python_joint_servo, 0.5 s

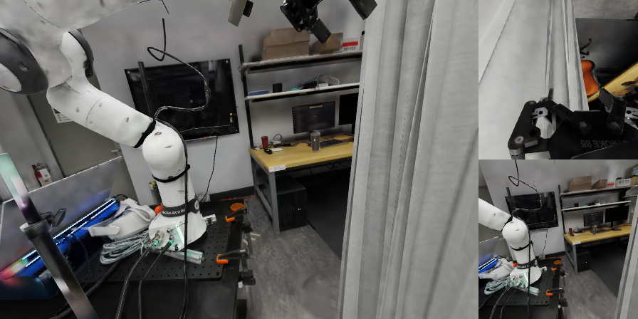R joints 22 -49 -40 -132 -8 132 -29, 463 -180 571, 68 19 -71, -27 96 0, 87. Camera 295 -533 468, -11 95 -28, 99 7 -13
arm.servo_j([0.389, -0.852, -0.692, -2.303, -0.148, 2.301, -0.504])
arm.gripper.move(0.087)

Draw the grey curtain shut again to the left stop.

arm.servo_j([0.503, -0.697, -0.737, -2.214, -0.109, 2.381, -0.485])
